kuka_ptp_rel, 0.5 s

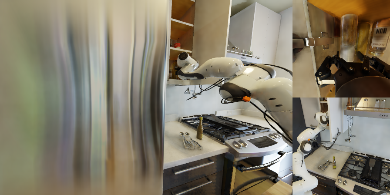R joints -132 -37 105 -57 -16 145 50, 814 -26 677, 78 -61 -11, 62 79 0, 75. Camera -61 706 444, 94 -34 -9, -33 -94 2

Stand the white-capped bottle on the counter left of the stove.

PTP_REL {A1 -4.40, A2 -1.49, A3 2.33, A4 3.95, A5 2.11, A6 -0.73, A7 -1.21}
GRIP(75.3)
